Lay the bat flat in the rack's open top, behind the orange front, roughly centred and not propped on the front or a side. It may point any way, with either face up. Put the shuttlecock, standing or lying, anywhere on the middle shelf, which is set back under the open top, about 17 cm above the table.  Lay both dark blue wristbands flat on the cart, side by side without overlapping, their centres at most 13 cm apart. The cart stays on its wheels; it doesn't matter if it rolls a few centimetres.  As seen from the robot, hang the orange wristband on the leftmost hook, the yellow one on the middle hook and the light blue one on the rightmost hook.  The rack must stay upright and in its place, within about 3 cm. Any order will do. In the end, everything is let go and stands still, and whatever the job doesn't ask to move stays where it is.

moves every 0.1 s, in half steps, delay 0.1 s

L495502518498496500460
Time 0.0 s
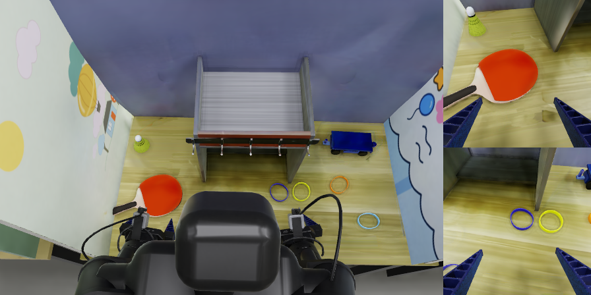C566 R547790319489560580599500514104e562724202 L440791321516559579598499481103e420725205

L490504535498492498460
L478506573496482496468
L469512598492474496487
L469504620494470496500e521596617
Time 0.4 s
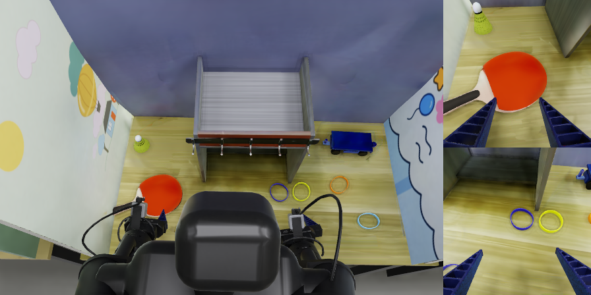C566 R547790319489560580599500514104e562724202 L437793331510562578599497490060e425735214

L467506622492470496500e506584634
L469504626490470499500
L471506624488466499500
L475502624488462499500e521534667
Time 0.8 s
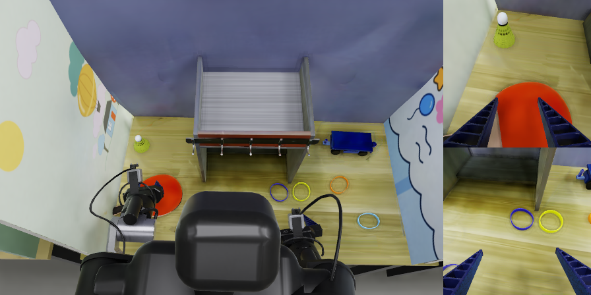C566 R547790319489560580599500514104e562724202 L430795355493568573599495514058e430751241

L475502624486460501500e506510674
L476500612486468503500
L481500595488472501500
L486502563490478501500
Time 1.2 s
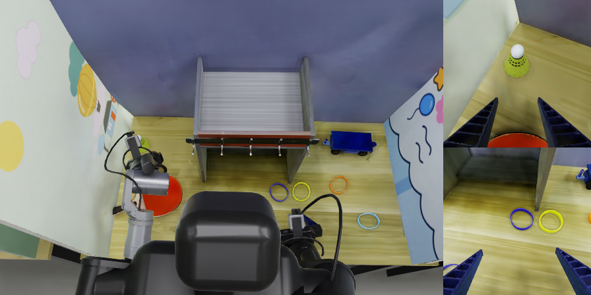C566 R547790319489560580599500514104e562724202 L424795378475574562592498539058e434754272

L494500542494486500500e478478565
L497504516496492500500e470488532
L496502504
L504502498
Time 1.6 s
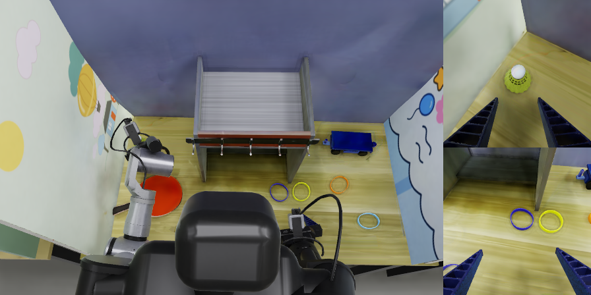C566 R547790319489560580599500514104e562724202 L423795386469577556588500548058e432750285

hold
hold
L497502510
L491504519
L480508533e464484528
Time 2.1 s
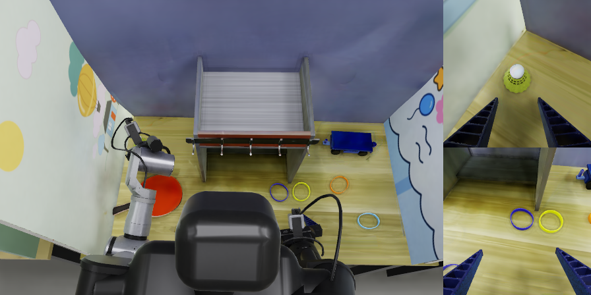C566 R547790319489560580599500514104e562724202 L423796386469577556588501548058e432750286

L474512542e454478537
L474510538
L486510531
L489508521
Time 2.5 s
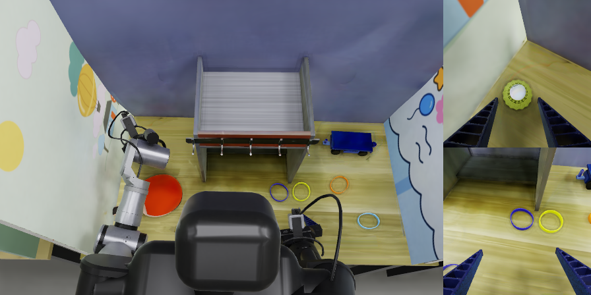C566 R547790319489560580599500514104e562724202 L418798394469577556588500548058e426746293

L491504513e477488513
L494502506e476492507
L496500502
hold
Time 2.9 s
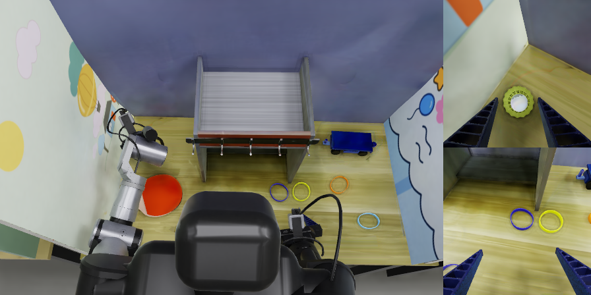C566 R547790319489560580599500514104e562724202 L417798396469577556588501548058e423744295

hold
hold
L502500500500502500460
L500500500500502500460
L500500500500500500460
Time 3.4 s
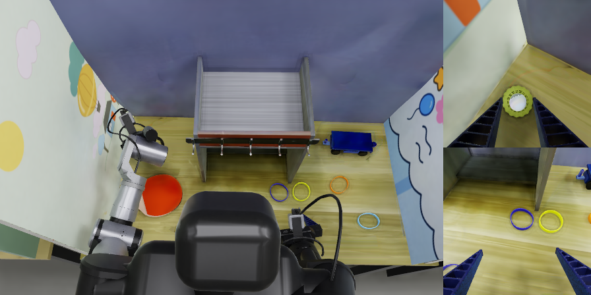C566 R547790319489560580599500514104e562724202 L417798397469577556588500548045e423744295

L500500500500500500475
L500500500500500500479
L500500500500500500479
L500500500500500500479
L504484496504502502490
L510468491506502504490
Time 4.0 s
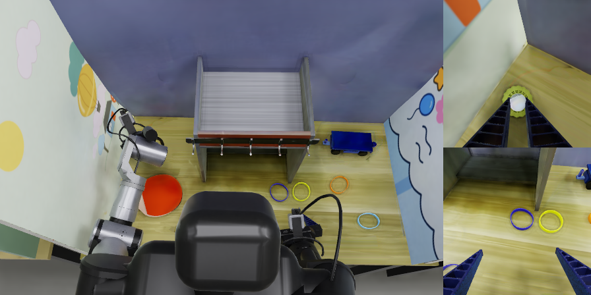C566 R547790319489560580599500514104e562724202 L417798396469576557588500547022e423744294

L534466460523510517490
L558470435538518528490
L581486407540526530490e478538365
L579478411544528530490e471520375
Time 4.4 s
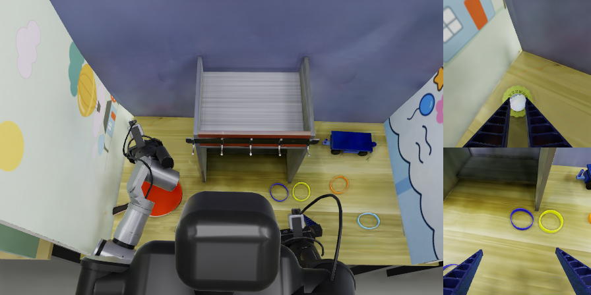C566 R547790319489560580599500514104e562724202 L422792390464562570590505542022e423750282

L579482403542534526490
L580484397539540520490
L568482394535546514490
L566482394531550510490
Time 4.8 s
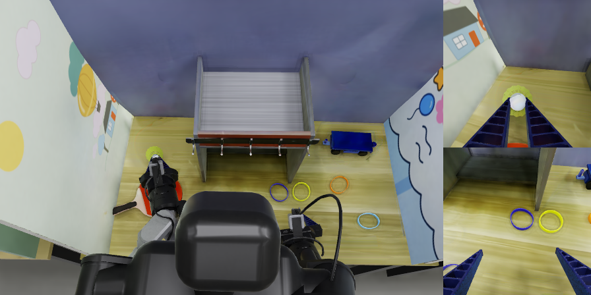C566 R547790319489560580599500514104e562724202 L437785372474528593597511524022e416752256

L562478400528552506490
L565478404526554505490
L569476414528554502490
L578474419528554498490
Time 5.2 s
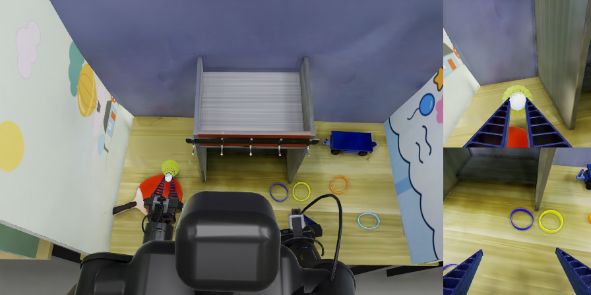C566 R547790319489560580599500514104e562724202 L453778350515501599598515485022e399742244

L590466435528554494490
L599462444530552492490
L607454476527540488490
L610452504521530487490
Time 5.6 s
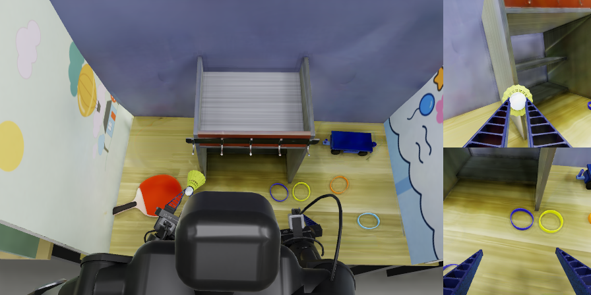C566 R547790319489560580599500514104e562724202 L472770337549480585587516453022e394739253

L606444540515512483490
L596450565509498483490
L583452585503486484490
L572456598499478484490
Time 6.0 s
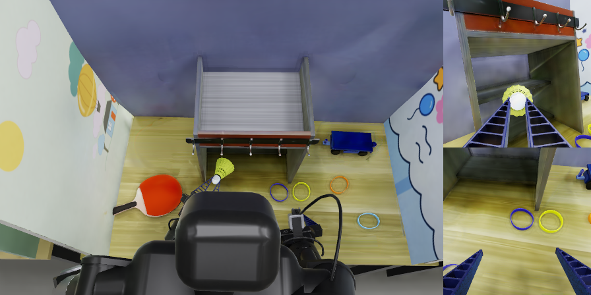C566 R547790319489560580599500514104e562724202 L493760346551467579586511449022e406747264

L564464607499480484490
L558472613499482486490
L540486610500486492490
L530496600500492496490
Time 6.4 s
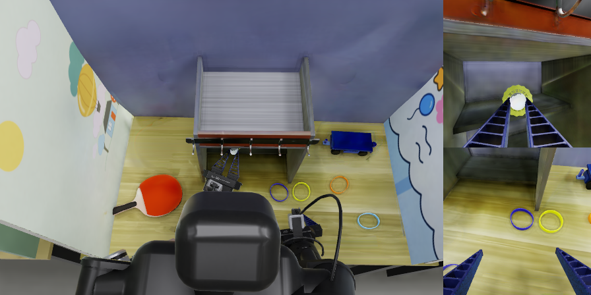C566 R547790319489560580599500514104e562724202 L507753367537463585592502461022e427753273

L512506575
L507502550e521484553
L499504524e506488532
L502498506
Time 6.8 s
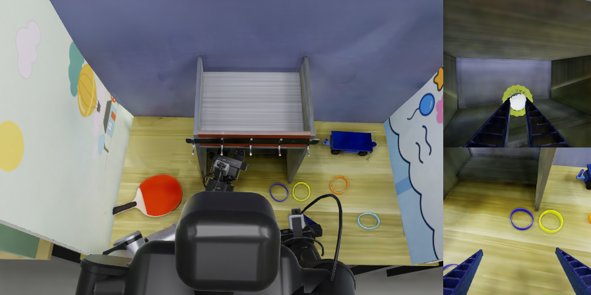C566 R547790319489560580599500514104e562724202 L509754380534463587593500464022e436751284

hold
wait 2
L501506512
L503510526
L508512542
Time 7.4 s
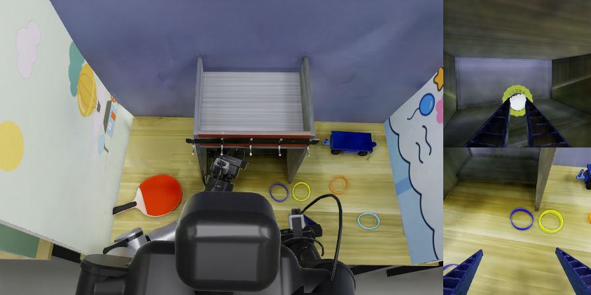C566 R547790319489560580599500514104e562724202 L509755382534463586593500464022e437750286

L509512552
L505508548
L502504540e530474540
L502502528e522480531
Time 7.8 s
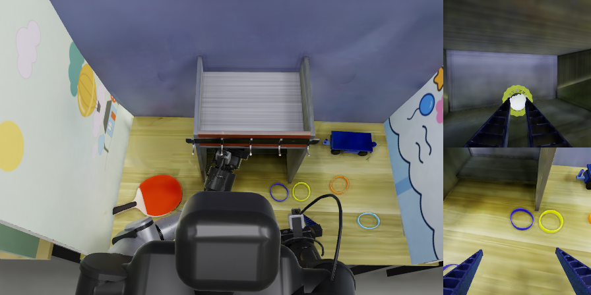C566 R547790319489560580599500514104e562724202 L511757391534463586593500464022e444746293

L509498516
L504502506
hold
hold
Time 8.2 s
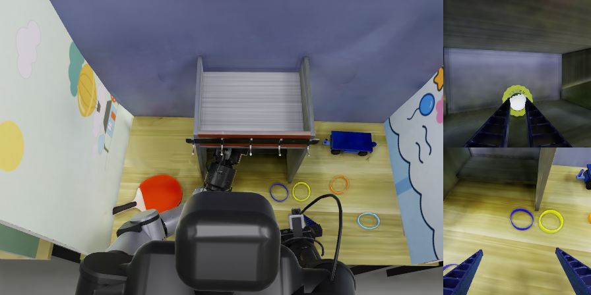C566 R547790319489560580599500514104e562724202 L511757394534463586593501464022e446744297

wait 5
L500498500500500500524
L500498500500500500524
L500500500500500500520
L498502500
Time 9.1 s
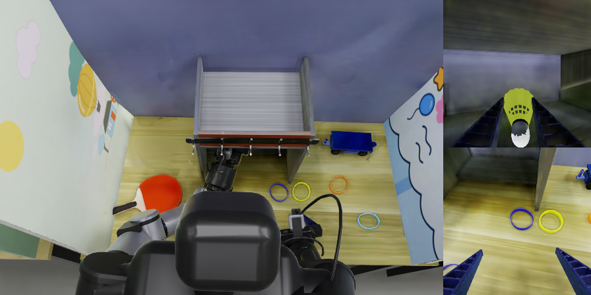C566 R547790319489560580599500514104e562724202 L512757394534462586593500463042e446744296

L495500480
L494498460
L502506428494498508500
L512506401493498516500e433528450
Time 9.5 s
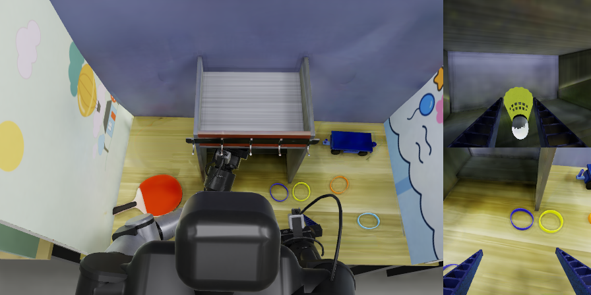C566 R547790319489560580599500514104e562724202 L511757389534463586593503464045e442746293

L523510411487496525500e447520453
L538516430484496537500
L533516446480500535500
L515518455476500531500
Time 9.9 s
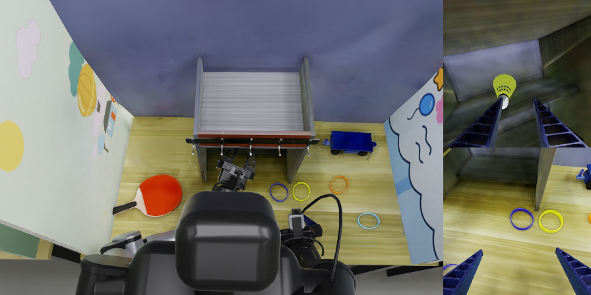C566 R547790319489560580599500514104e562724202 L516761372538481590591522466045e432751283

L488518467467504526500
L472518472461508518500e443496485
L438530467462510494500e409486487
L423544454462514472500
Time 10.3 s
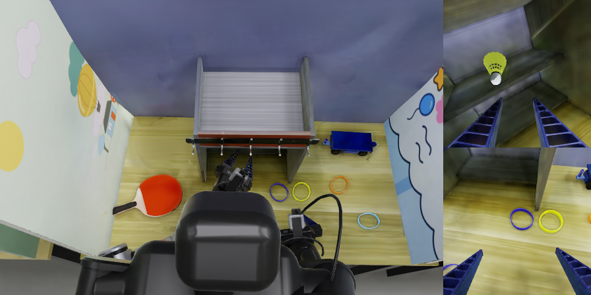C566 R547790319489560580599500514104e562724202 L513767365543510590585527456045e423751275

L407546445465508476500
L407522443473502483500
L437502453481502489500
L456500468488500497500
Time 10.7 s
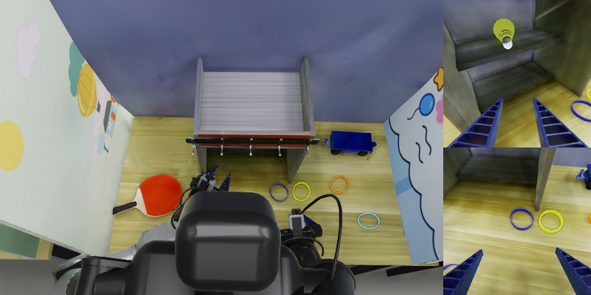C566 R547790319489560580599500514104e562724202 L496775354550523583585503448045e403746268

L481494487e483490485
L492498496
L500498502
hold
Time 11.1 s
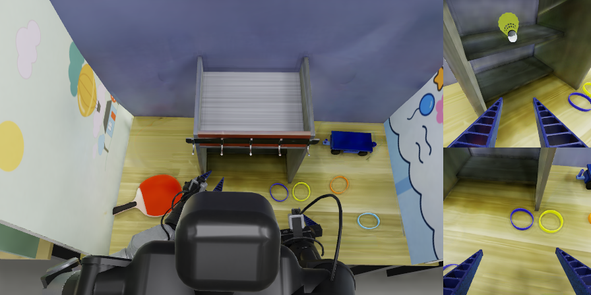C566 R547790319489560580599500514104e562724202 L492775351550526582585501448045e398743265

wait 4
Le511508475
Le523516449
Le533518438
Le538518436
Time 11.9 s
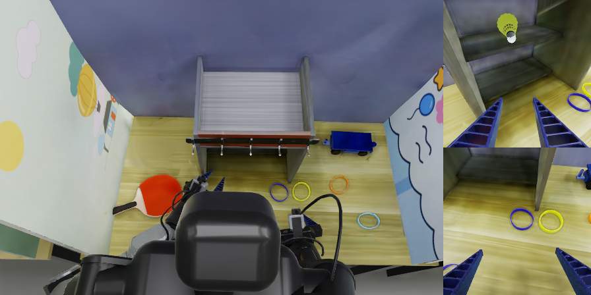C566 R547790319489560580599500514104e562724202 L492775352551526582585501447045e401745259

L496498502e546518431
L494498502e554516427
L492496502e520506469
L492496504e524506467
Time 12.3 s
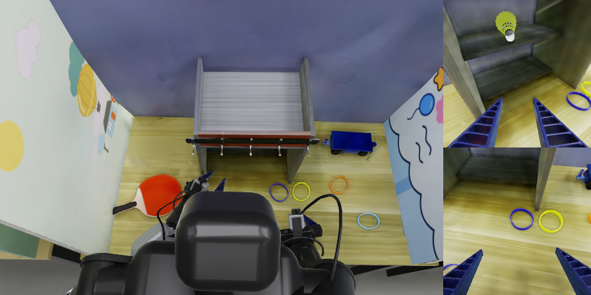C566 R547790319489560580599500514104e562724202 L492775351550527582585500448045e407748251

Le509502487
L496496502e522506471
Le500500496
L496498500e513502483
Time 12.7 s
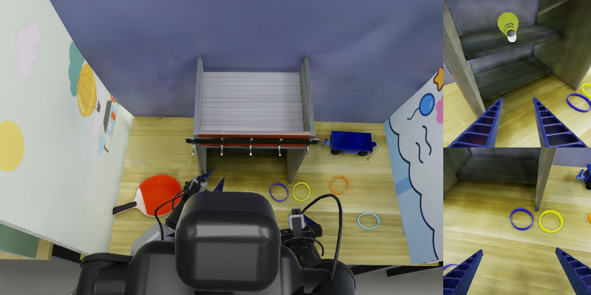C566 R547790319489560580599500514104e562724202 L492775352550526582586499448045e408748249

L502500500502504504500e494498506
Le509502487
Le492498508
Le509502489
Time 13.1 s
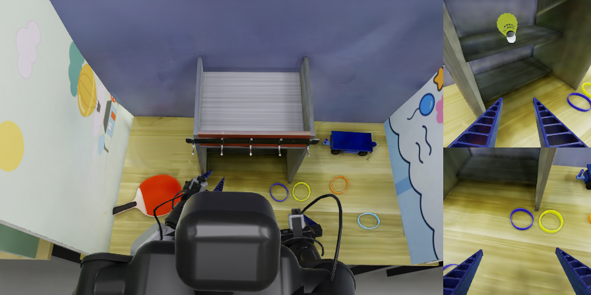C566 R547790319489560580599500514104e562724202 L492775352551526582585500448045e409748248

Le534506466
Le507502490
L494500502e507500490
L504500498e496500504
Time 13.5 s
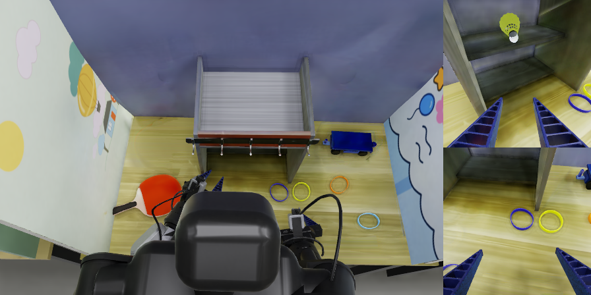C566 R547790319489560580599500514104e562724202 L492775352551526582585501447045e410748246

Le515502483
Le496500504
L496498502e511502489
Le492498508
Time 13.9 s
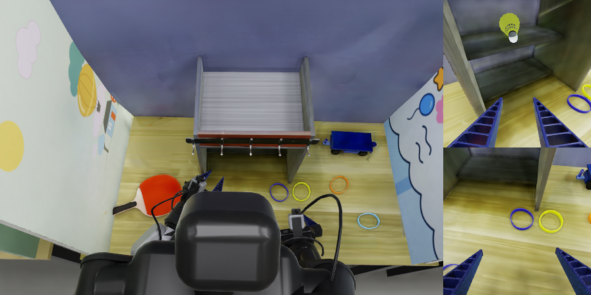C566 R547790319489560580599500514104e562724202 L492775352551526582585500447045e411748246

Le509502489
Le492498508
Le510502491
Le490498509
